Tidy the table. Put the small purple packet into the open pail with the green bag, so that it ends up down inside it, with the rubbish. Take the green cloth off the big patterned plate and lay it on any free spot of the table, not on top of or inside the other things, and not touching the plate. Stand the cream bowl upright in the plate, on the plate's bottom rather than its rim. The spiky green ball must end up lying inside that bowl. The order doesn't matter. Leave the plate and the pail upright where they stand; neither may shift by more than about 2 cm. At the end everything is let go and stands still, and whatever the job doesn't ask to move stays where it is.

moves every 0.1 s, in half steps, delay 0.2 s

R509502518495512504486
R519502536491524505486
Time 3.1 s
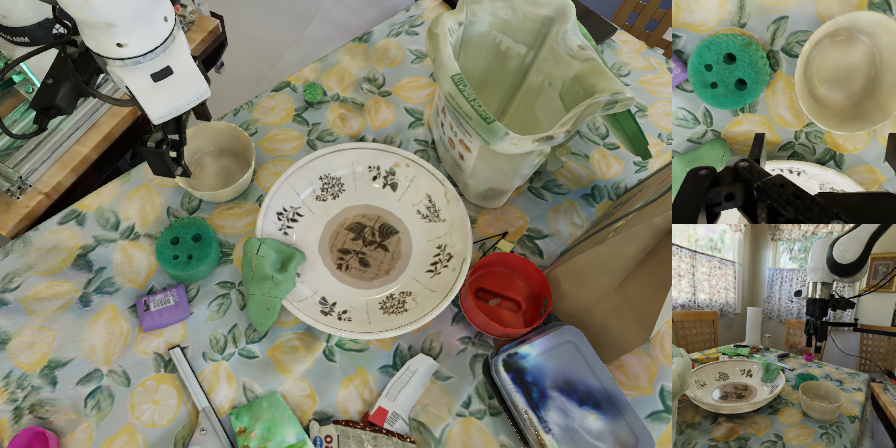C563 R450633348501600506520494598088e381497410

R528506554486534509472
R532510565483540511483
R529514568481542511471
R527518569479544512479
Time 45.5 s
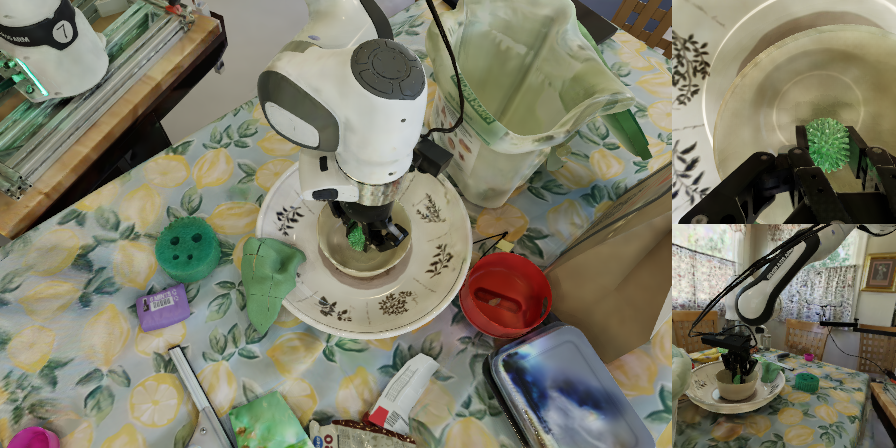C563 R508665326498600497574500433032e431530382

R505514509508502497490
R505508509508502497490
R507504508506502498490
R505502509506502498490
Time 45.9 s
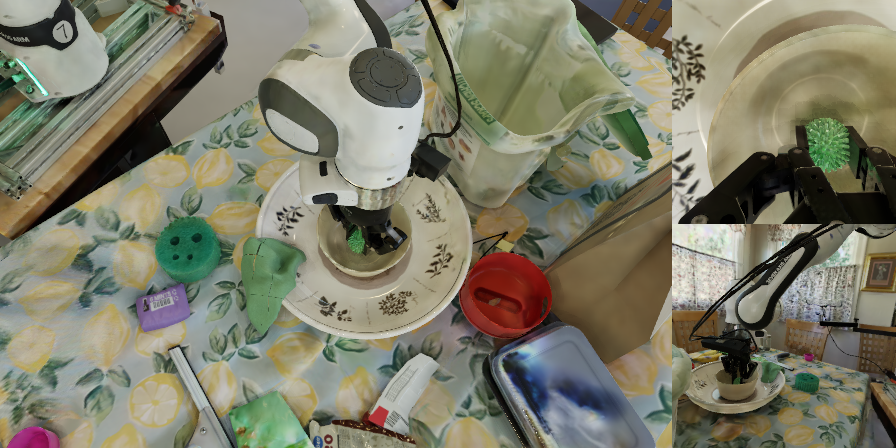C563 R508668326498600497574500433032e431531382

R503500509506502498490
R503500509506502498490
R503500509
R501500508
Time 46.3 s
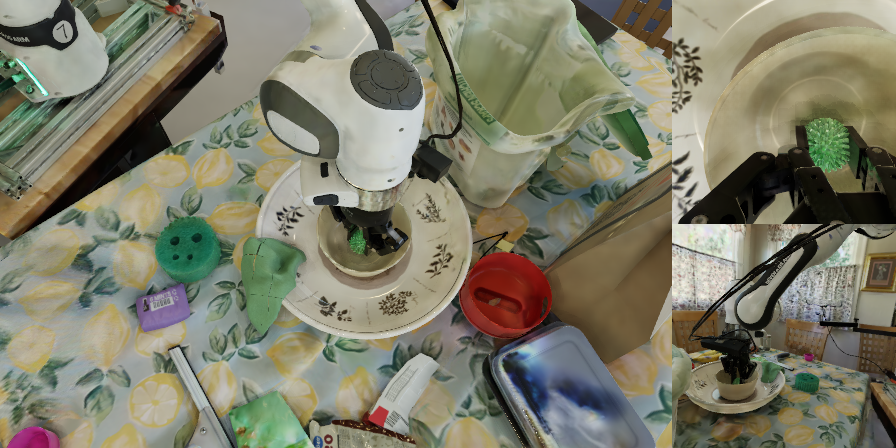C563 R508668327498600498573500432032e432531382

R500500506
R500500506
R499500504
R499500504
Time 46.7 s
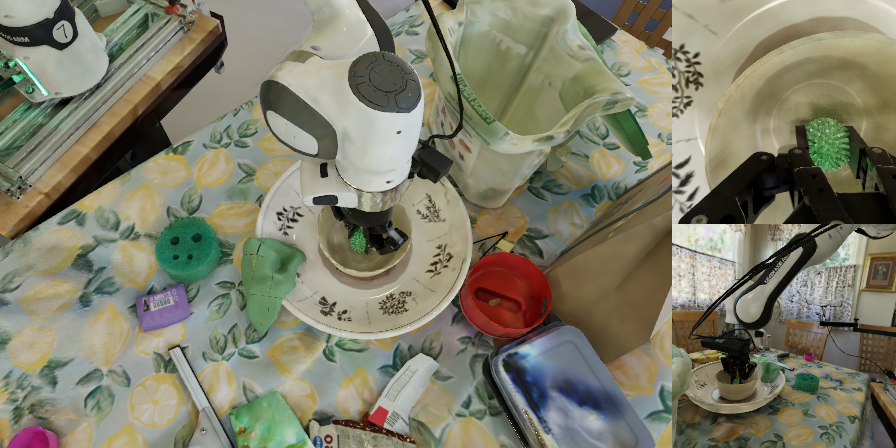C563 R509668327499600499573500432032e432531382

hold
hold
hold
hold
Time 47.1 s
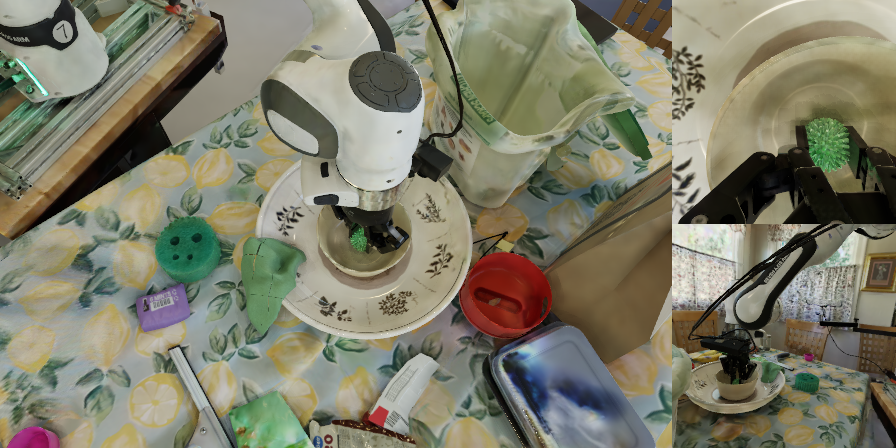C563 R509668328499600499573500432032e432531382

hold
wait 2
R499498498500500500517
R499498498500500500517
R500498500500500500517
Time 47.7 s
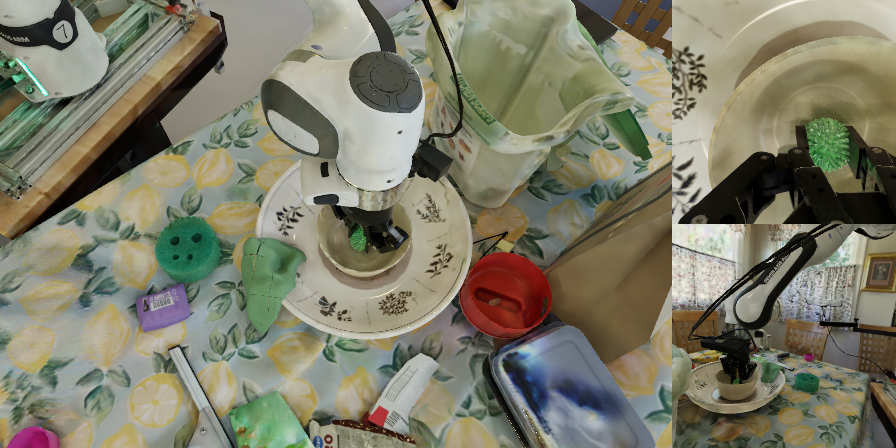C563 R509668328499600499573500432032e432531382

R500498500500500500510
R498474501
R498450501
R496416499500500500507
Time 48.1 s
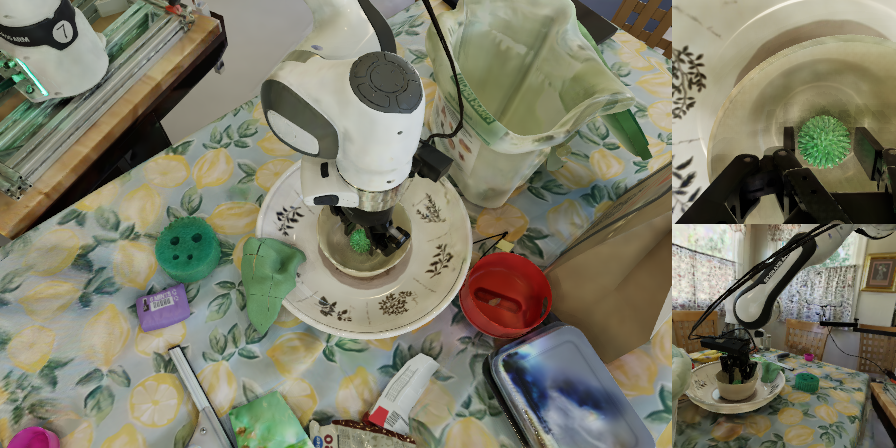C563 R509668327499600499573501432049e431530382

R491388499500500500507
R473392491500502500517
R456406480500502500511
R431438470500504500522
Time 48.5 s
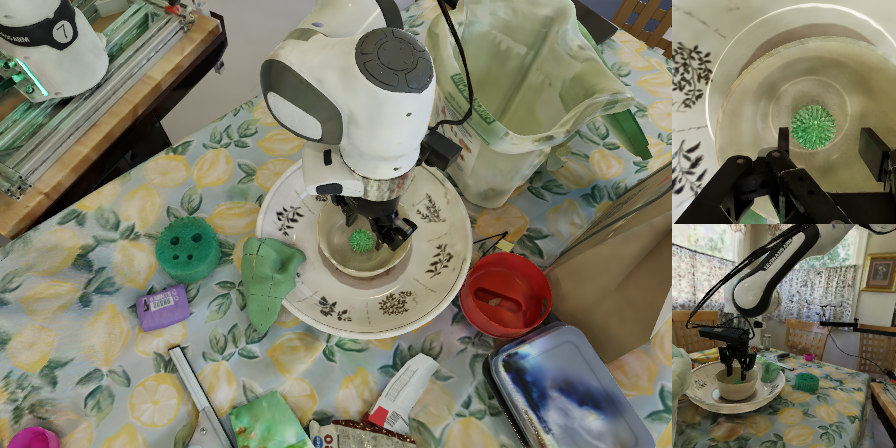C563 R510656327499600500573501432058e428526383

R416464463500504500513
R407484462498504501520
R405492462498504501510
R409494465498504501508
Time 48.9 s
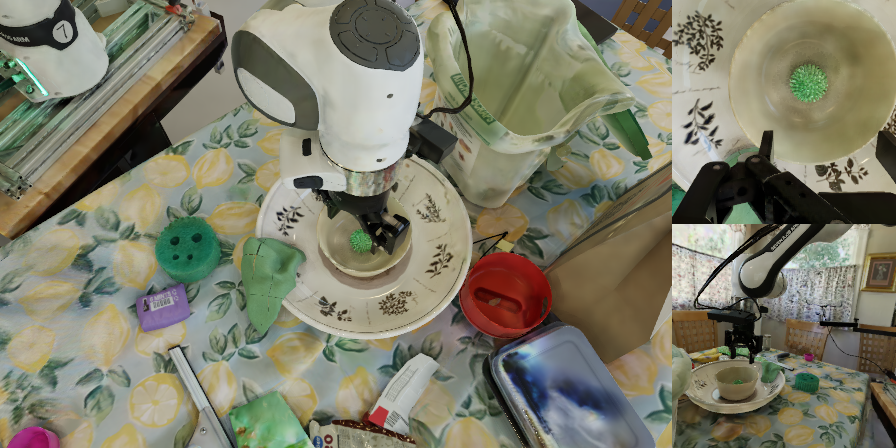C563 R501648320499600500572501431080e422521383

R412494464497504499500
R416494463497506497500
R417496460496506495500
R417496458496504495500
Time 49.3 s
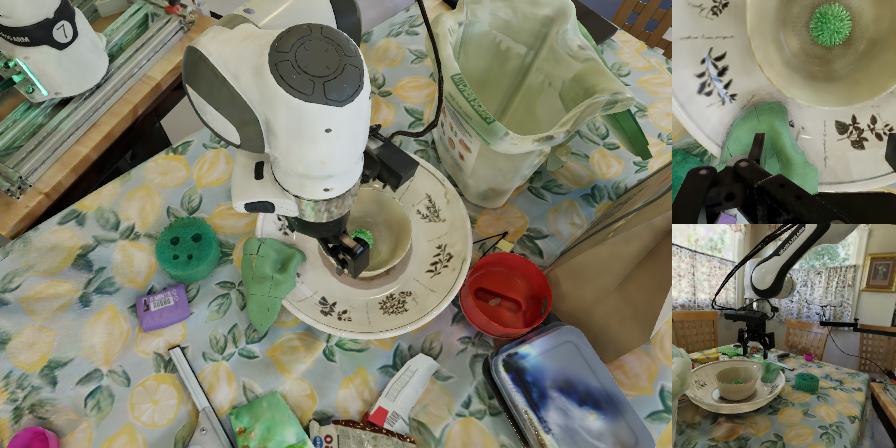C563 R489648314497600502571503429088e418518382

R417496458496504495500
R439496473494504496500
R447496477494504496500
R453498481495502498500
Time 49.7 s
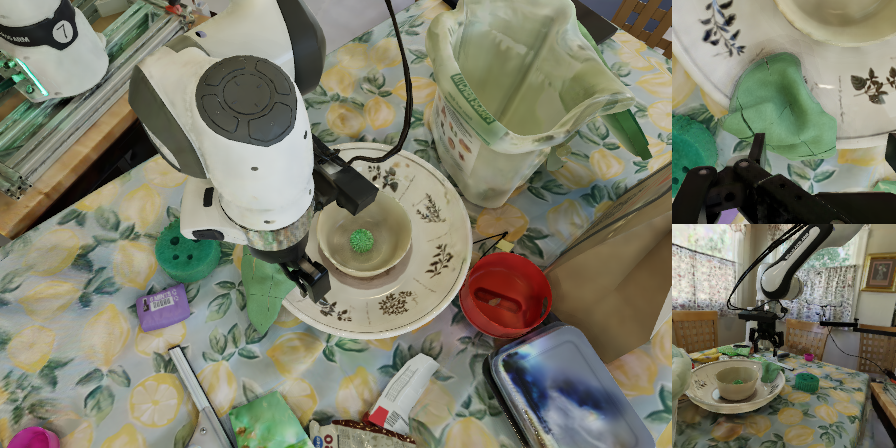C563 R478649306498600502569503428088e415517380

R455500480495502498500
R462498484494502496500
R469506486494502496500
R475510490494502496500
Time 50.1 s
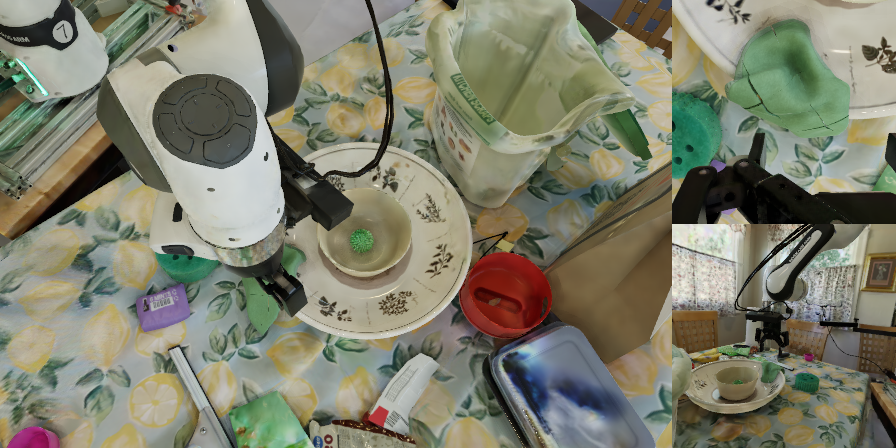C563 R473649304497600502569503427088e413516379

R478512493495502498500
R483512494495502498500
R487514494495502498500
R491518493495500498500
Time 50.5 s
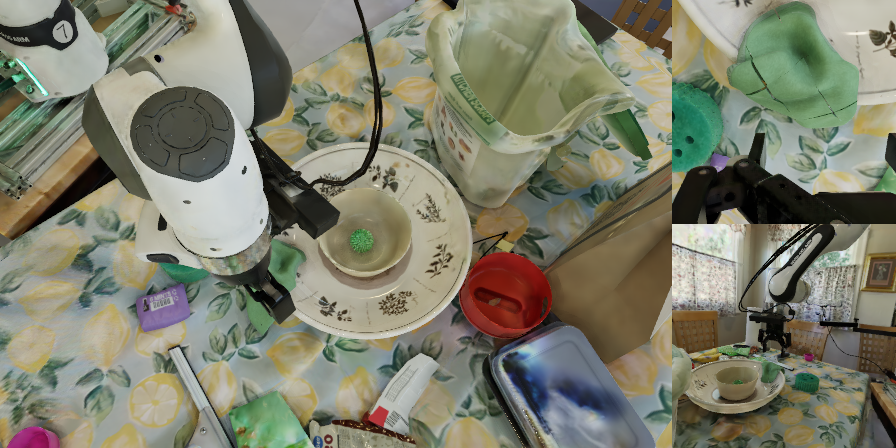C563 R470651303498600502568503427088e412516378

R493522492495500498500
R495526491495500498500
R495520491494502496500
R495514493494502496500
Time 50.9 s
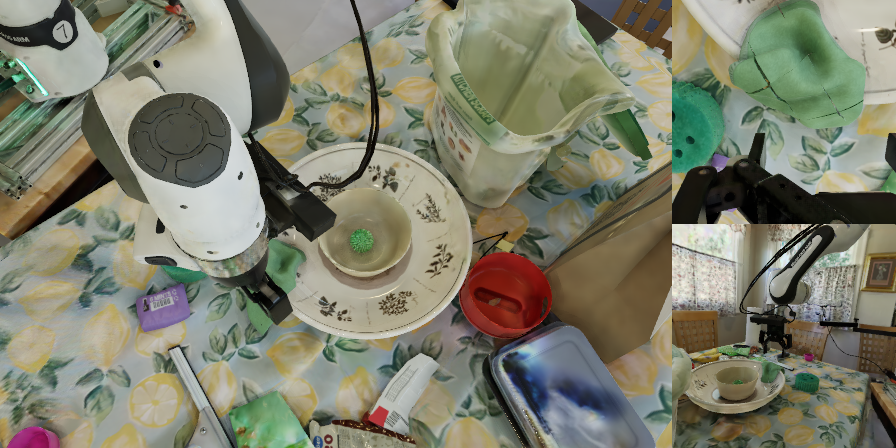C563 R469653303498600502568503427088e413517378

R495508493495502498500
R495506493495500498500
R495504493495500498500
R495504493495500498500
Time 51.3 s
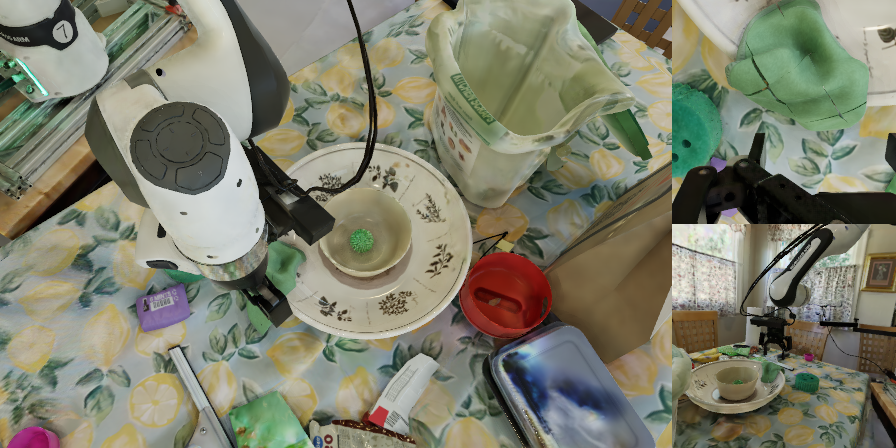C563 R469654303498600502568503427088e413518377

R496504495
R495502498
hold
hold
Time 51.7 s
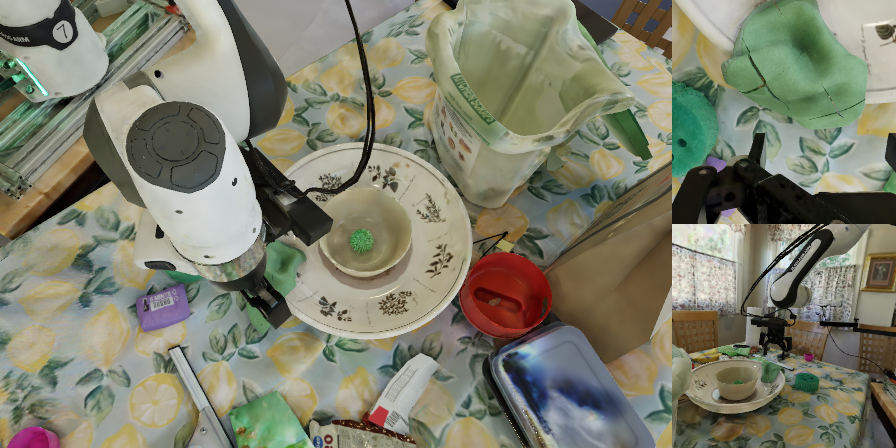C563 R468655302499600501568501427088e413518377

hold
R503498503
R503498503
hold
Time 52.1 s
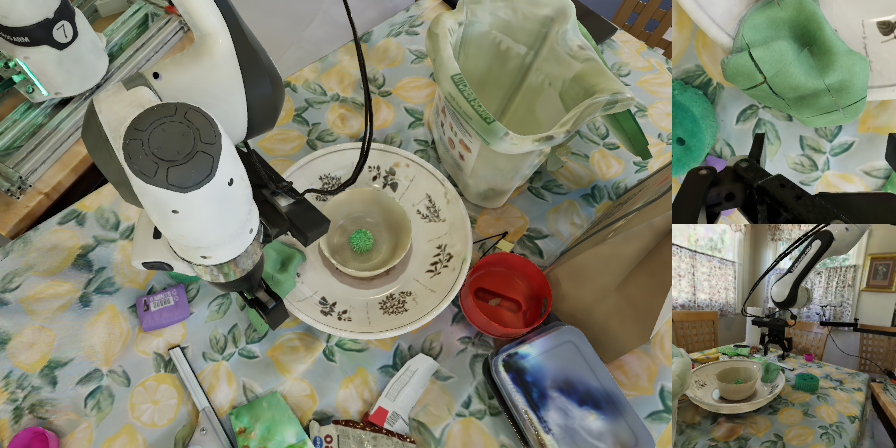C563 R468655301499600500568501427088e413518377

hold
hold
hold
hold
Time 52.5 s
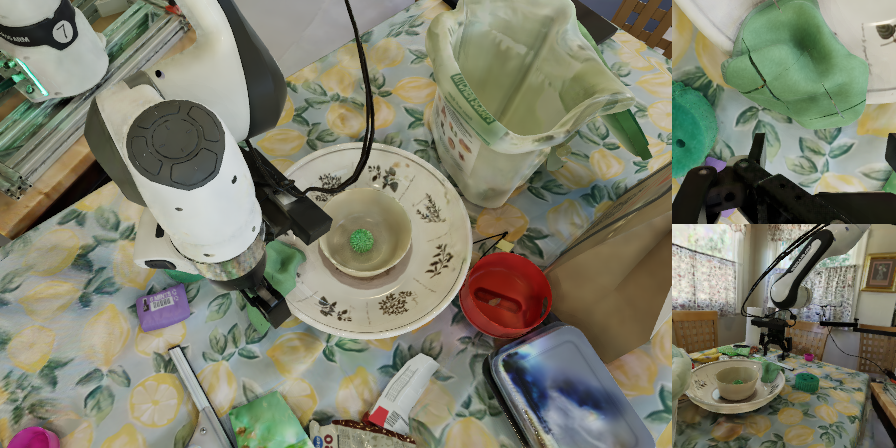C563 R468655302499600500568501427088e414518377

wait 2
R501526504500502500500
R502548506
R504560505500504500500
R505568502
R506564500
R508556499
R510548498
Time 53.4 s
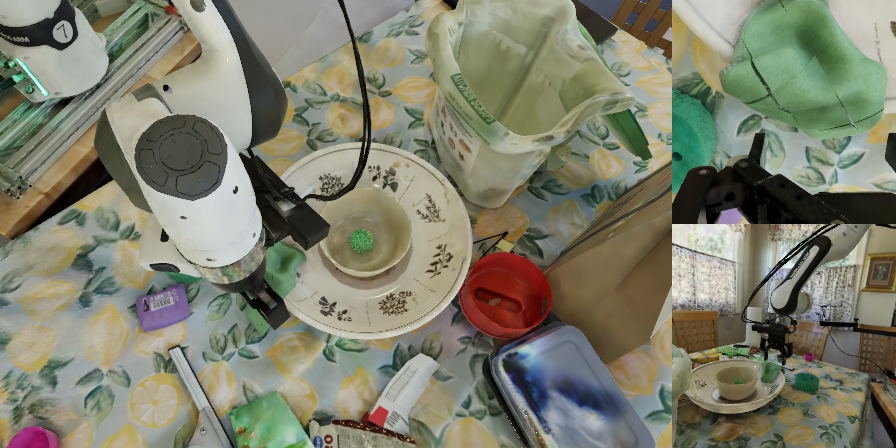C563 R468661303499600500567501426088e415520376

R512540498
R513528495
R515526495
R515526495
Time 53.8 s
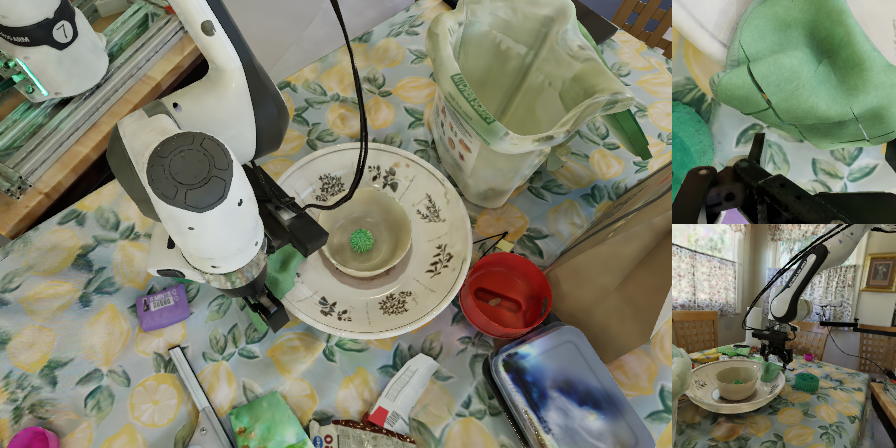C563 R467667303499600500567501426088e418523375

R515528495
R515530495
R517528494
R517524494
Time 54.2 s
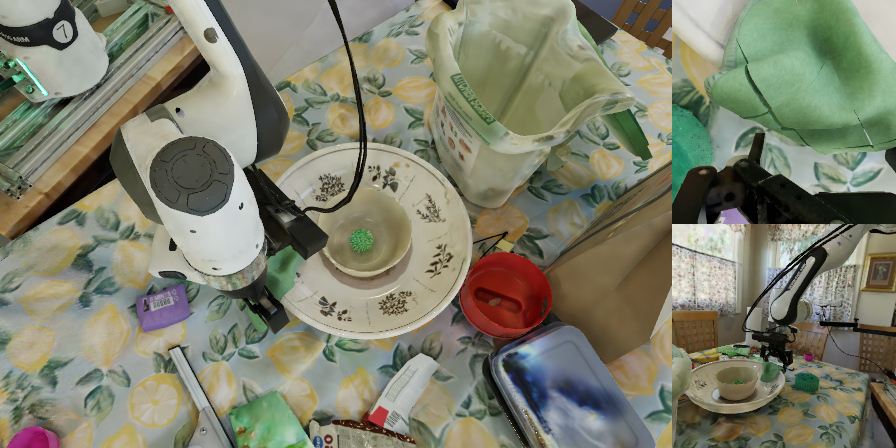C563 R467669304499600500567501425088e418524374

R517520494499498498460
R517516494499498498460
R515514495502500499460
R513514495502500499460
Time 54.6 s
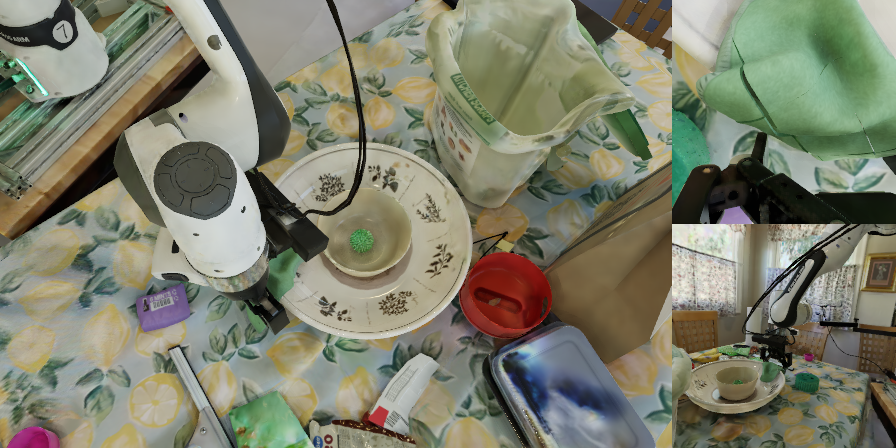C563 R467670303499600499567500425075e419525373

R513514495502500499460
R510516498502500499460
R508516504503500501460
R510516505503498501464
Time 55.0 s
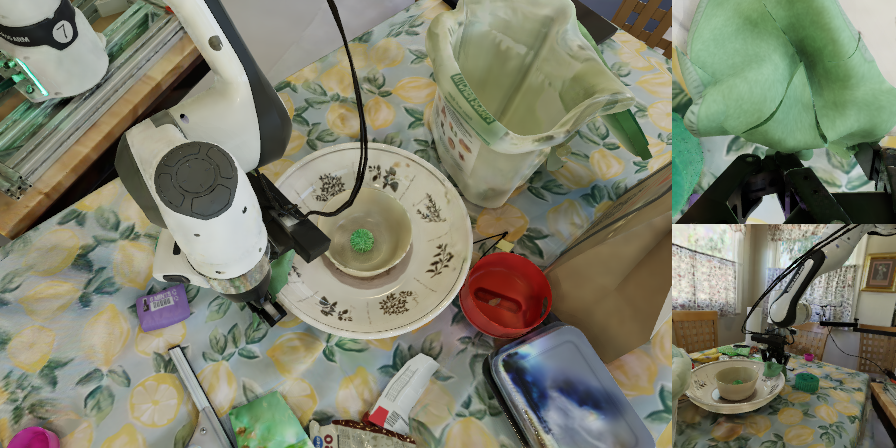C563 R468670302499600499566499425036e419525373

R508512504502500499473
R506506504502500499483
R507504506502500499490
R506502504502500499490
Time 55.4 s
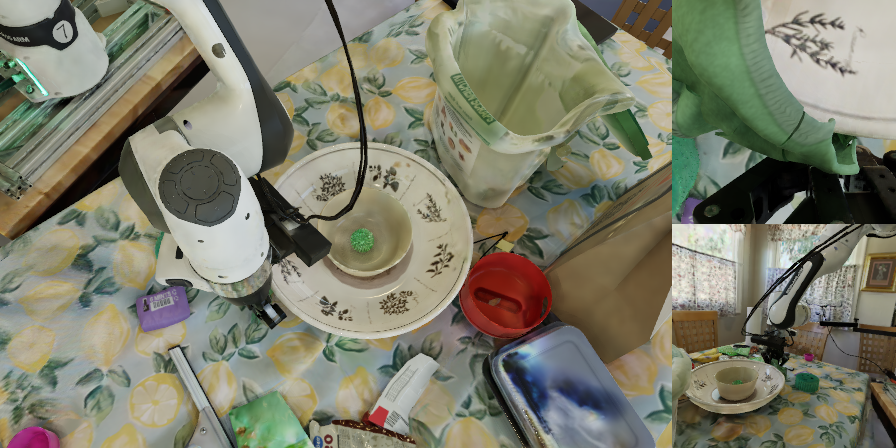C563 R468672302499600499567500426010e420526372

R506502504502500499490
R504502505
R504502505
R504502505
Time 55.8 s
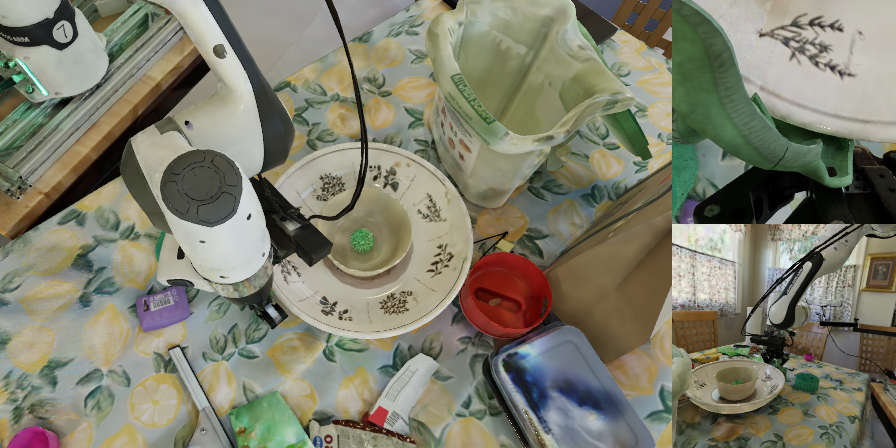C563 R468672302499600499567500426010e420526372

R504502505
R504500505
R504500505
R504500505
R504500505
R504500505
R504500505
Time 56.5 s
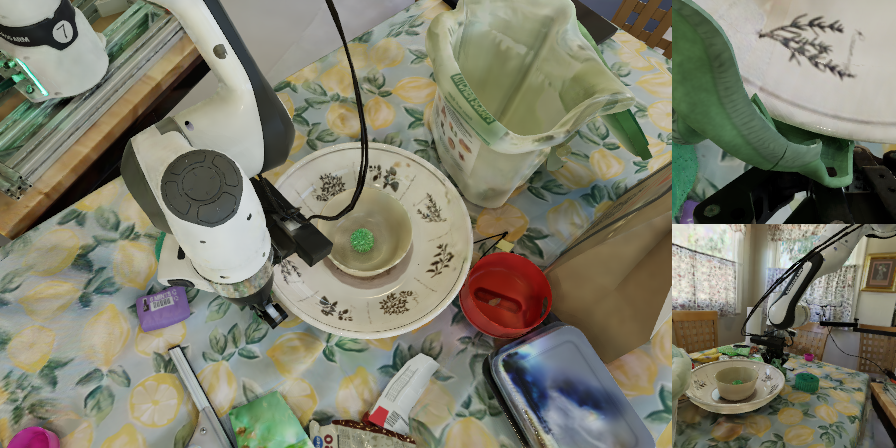C563 R468672302499600499567500426010e420526372

R504500505
R504500505
R504500505
R492484496
R481466490
R472438487
R465410487
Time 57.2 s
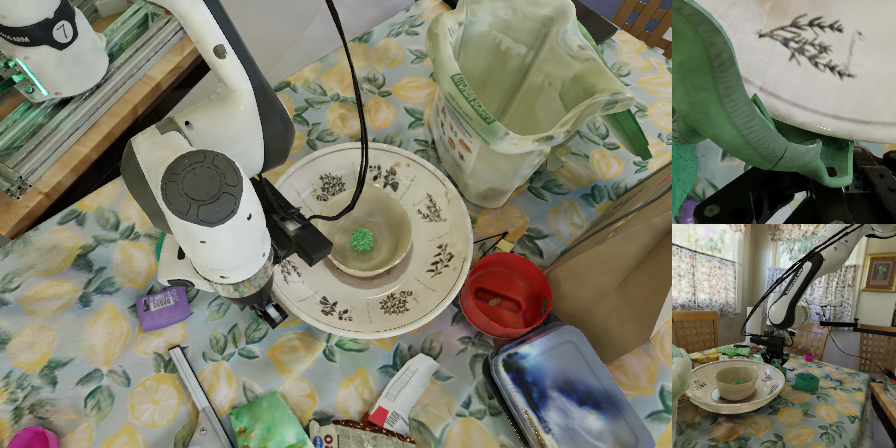C563 R468672302499600499567500426010e419526372

R466384489
R466368495
R467364502
R467366508
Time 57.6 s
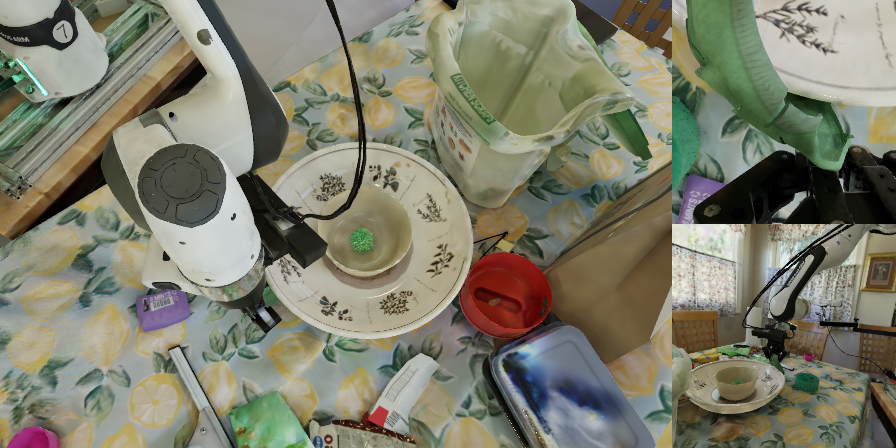C563 R467662299500600500566499425010e416522374

R466378519499496504490
R463392526499494504490
R458414549499486504490
R451430569499480504490
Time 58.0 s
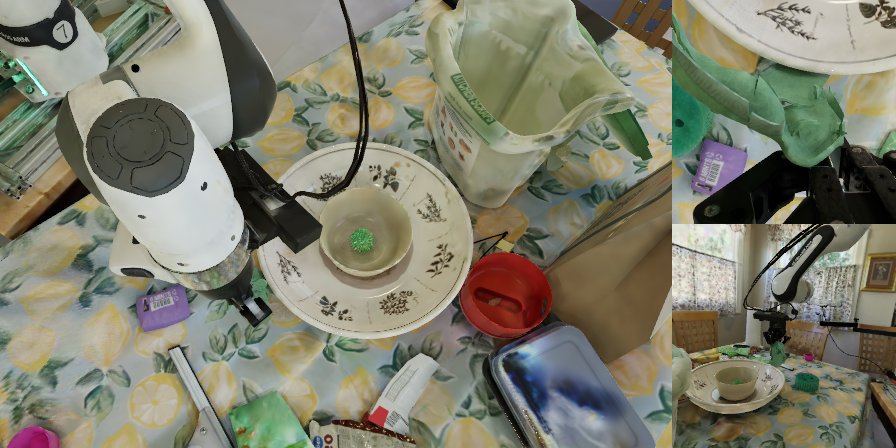C563 R466646298501600500567499426010e410514380

R440452586499472504490
R435466596498470505490
R435478601497468503490
R439486601496466501490
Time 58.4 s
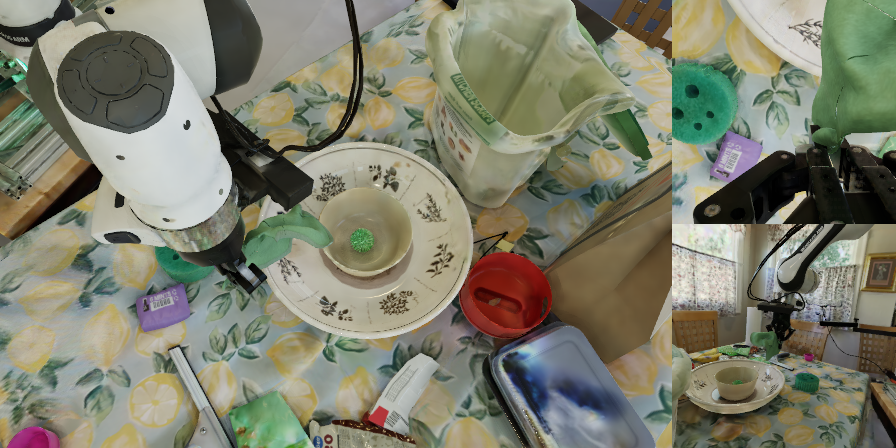C563 R464640305501600501574500432010e405509385

R443494600496466499490
R446500596496466499490
R450506595494466500490
R453510592494466500490
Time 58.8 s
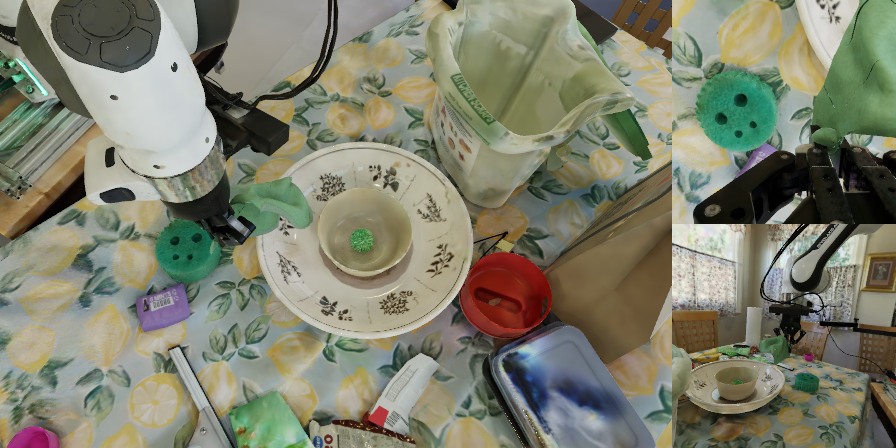C563 R458642321499600502585502447010e399504392

R456514590495466498490
R460518589495466498490
R463522584495464498490
R464526583495464498490
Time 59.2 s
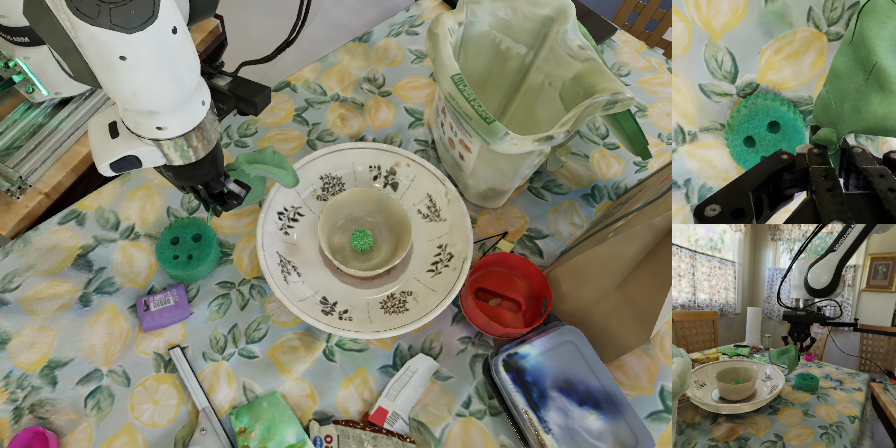C563 R455646334498600502592502461010e396502396

R469532579495464498490
R472536576495466498490
R477544566495466498490
R481548554495468498490
